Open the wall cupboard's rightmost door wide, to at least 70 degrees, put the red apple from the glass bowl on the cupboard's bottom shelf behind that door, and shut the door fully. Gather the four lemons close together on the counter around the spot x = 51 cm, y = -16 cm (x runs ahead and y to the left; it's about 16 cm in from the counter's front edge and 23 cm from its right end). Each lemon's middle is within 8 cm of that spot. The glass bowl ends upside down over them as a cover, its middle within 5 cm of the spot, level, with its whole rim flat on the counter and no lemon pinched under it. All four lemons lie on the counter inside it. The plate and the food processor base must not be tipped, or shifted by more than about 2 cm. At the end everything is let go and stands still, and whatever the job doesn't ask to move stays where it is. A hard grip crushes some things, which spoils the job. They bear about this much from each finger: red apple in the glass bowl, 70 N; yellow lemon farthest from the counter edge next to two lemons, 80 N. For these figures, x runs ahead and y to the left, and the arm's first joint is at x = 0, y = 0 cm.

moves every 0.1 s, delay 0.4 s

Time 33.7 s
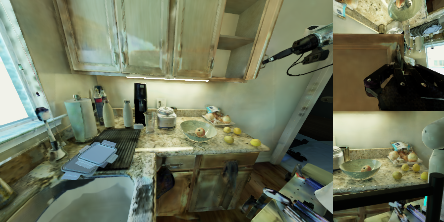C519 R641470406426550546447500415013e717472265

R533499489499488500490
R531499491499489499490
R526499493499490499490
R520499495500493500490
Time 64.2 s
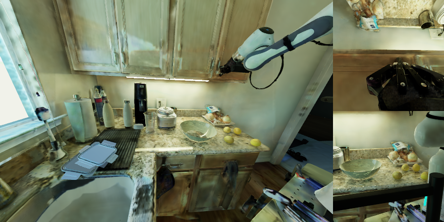C519 R609488467490559580401500487000e657440309

R501499504
R501499504
R500499504
R500499504
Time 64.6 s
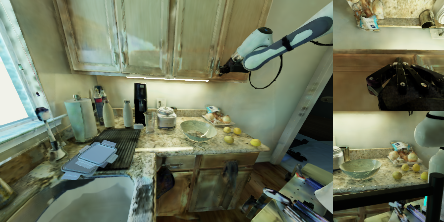C519 R609488467491560580401500488000e657440310

R501499504
R500499504
R500499504
R500499504
R500499504
R500499504
R501499504
R501499504
R500499504
R500499504
R500499504
R502503490501501500540
R503507475501501500540
R504509465501500500540
R507511466499499500540
R510515473497499500540
R514524480494498499540
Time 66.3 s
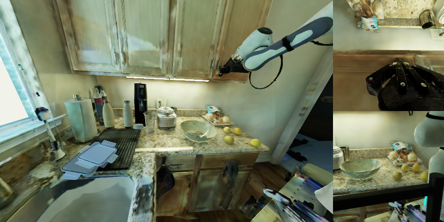C519 R609489466491560580401500489007e657440309

R517526484493497499540
R518527488492497499536
R518527492492497499526
R519528494491497498517
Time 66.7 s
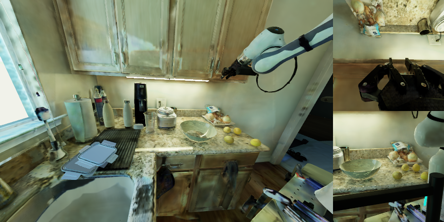C519 R613495453491562578401501488047e660439299

R520528497491497498507
R519529499491497498500
R518529498491497498500
R518528498491497499500
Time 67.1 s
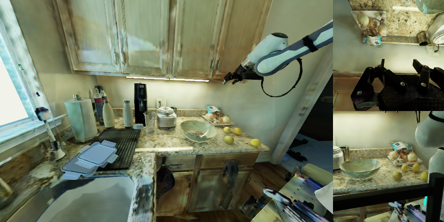C519 R621507449491571570401502484084e663439298

R518527498492497499500
R519528498491496498500
R519528499491497498500
R519527499491497499500
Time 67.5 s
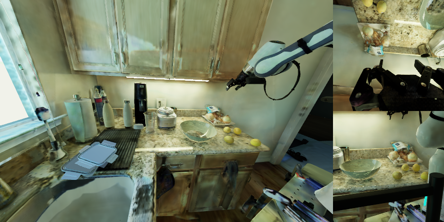C519 R629519448491580559402504480088e665439302

R519528499491497499500
R519529499491497499500
R518528500492497498500
R518528500492497498500
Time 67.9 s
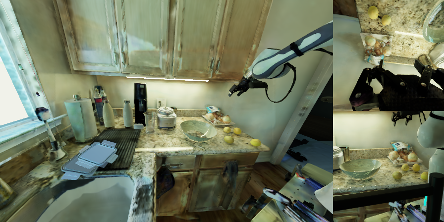C519 R637531447492587548403504475088e665440307

R518528499492497498500
R518528500492497499500
R518529501492497499500
R518529501492498499500
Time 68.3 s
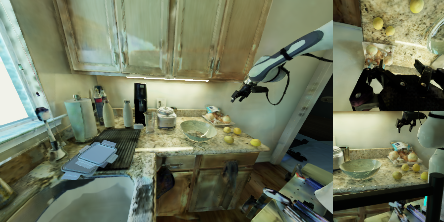C519 R645544446493593536405504471088e662441315

R518529501493498498500
R517529501493498499500
R516530501494498499500
R516530503494498499500
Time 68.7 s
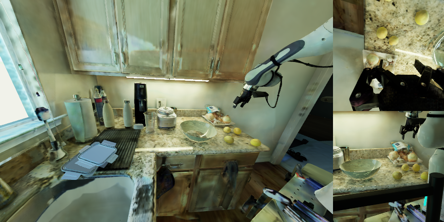C519 R653556446495597524406503466088e658443323

R515531503495498499500
R514530503495498499500
R514530504495498499500
R511527504495499500500
